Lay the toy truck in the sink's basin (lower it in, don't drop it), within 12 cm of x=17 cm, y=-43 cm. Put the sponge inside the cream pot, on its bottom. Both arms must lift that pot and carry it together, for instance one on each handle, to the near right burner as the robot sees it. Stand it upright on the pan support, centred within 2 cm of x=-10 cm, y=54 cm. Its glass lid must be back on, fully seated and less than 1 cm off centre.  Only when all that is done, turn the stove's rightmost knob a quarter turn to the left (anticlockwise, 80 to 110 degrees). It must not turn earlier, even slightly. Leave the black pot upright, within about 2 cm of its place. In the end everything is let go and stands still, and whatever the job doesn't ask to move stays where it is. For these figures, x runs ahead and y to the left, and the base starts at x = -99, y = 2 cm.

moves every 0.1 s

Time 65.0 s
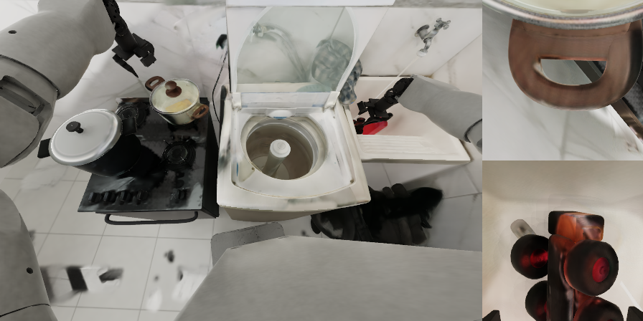C566 R663657385489599507497493600064e656567280 L403602402495598518441512420088e402549284 E488566

R508438498
R505464498e510490489
R502486500e503499495
R498505497
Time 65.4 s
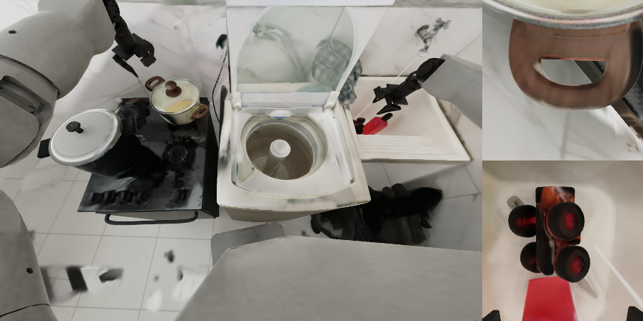C566 R666641386489599510499490599064e661561275 L403602402495598518441512420088e402549284 E488566

R497511493497499500500
R496503499
R498500500
R498498501
